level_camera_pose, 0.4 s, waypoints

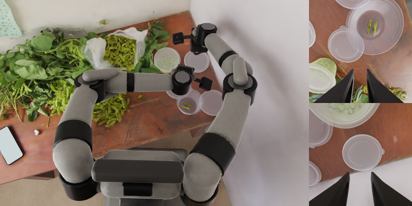R 192 1063 569, 1 100 1, 3 -1 100, 33. L 118 1040 390, 2 100 0, -29 1 -96, 20. Camera 1186, 1 96 29, 100 -1 0
R548766392501600501503499600033 L530760348502600500471501404020

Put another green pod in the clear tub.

R548766392501600501503499600034 L501752374508600505511505401021
